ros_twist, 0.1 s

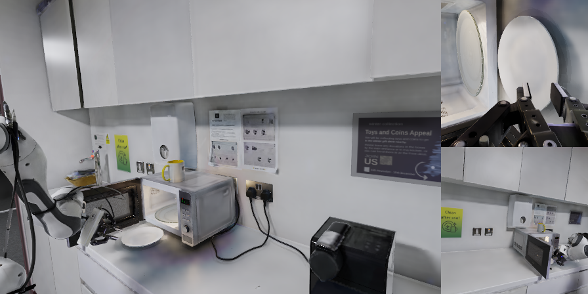R 468 182 77, 82 -12 -56, -56 1 -83, 30. Camera -82 -803 580, 79 59 -14, 60 -80 -4

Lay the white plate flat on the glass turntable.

twist: {linear: {x: -0.001, y: 0.005, z: -0.030}, angular: {x: 0.11, y: 0.02, z: -0.02}}
gripper: {position: 0.030}
